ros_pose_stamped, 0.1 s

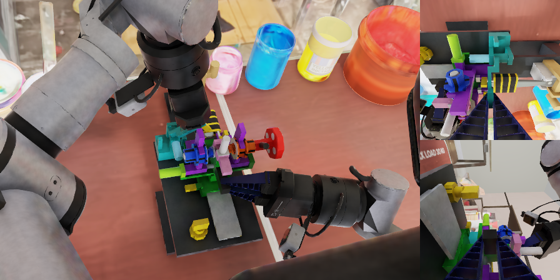R 321 -4 206, 29 96 0, 0 0 100, 20. L 427 25 260, 0 -22 -98, 100 -3 0, 9. Camera 38 198 856, 49 -26 -83, -28 -95 14
right_pose: {position: {x: 0.3205, y: -0.0040, z: 0.2059}, orientation: {x: 0.101, y: 0.700, z: 0.700, w: 0.103}}
right_gripper: {position: 0.0199}
left_pose: {position: {x: 0.4268, y: 0.0251, z: 0.2596}, orientation: {x: 0.715, y: 0.690, z: -0.078, w: 0.078}}
left_gripper: {position: 0.0086}

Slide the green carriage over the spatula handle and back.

right_pose: {position: {x: 0.3234, y: -0.0045, z: 0.2060}, orientation: {x: 0.105, y: 0.699, z: 0.699, w: 0.107}}
right_gripper: {position: 0.0000}
left_pose: {position: {x: 0.4259, y: 0.0116, z: 0.2490}, orientation: {x: 0.719, y: 0.694, z: -0.034, w: 0.034}}
left_gripper: {position: 0.0032}
